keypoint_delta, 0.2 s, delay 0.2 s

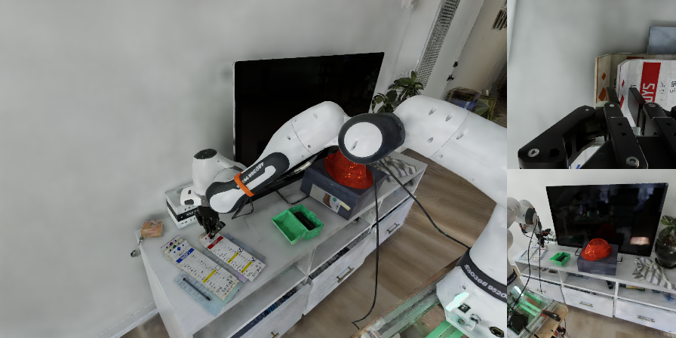R -126 699 651, 0 100 0, 81 0 -58, 17. Camera 731, 3 53 85, 100 -5 0

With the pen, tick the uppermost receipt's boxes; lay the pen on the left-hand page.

R488446477508503507510498478
